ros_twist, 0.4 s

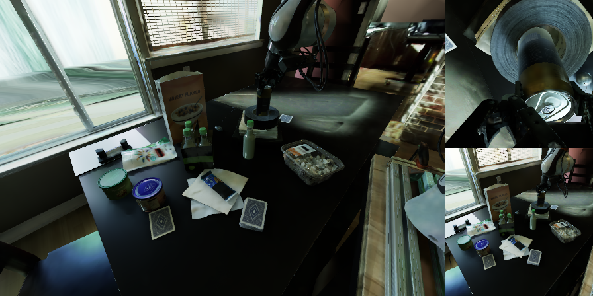R 555 -255 212, 28 -12 -95, 37 93 -1, 53. Camera 249 431 463, 51 -63 -59, -80 -60 -4

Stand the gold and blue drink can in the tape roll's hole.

twist: {linear: {x: 0.000, y: -0.001, z: -0.029}, angular: {x: 0.00, y: 0.00, z: 0.00}}
gripper: {position: 0.035}
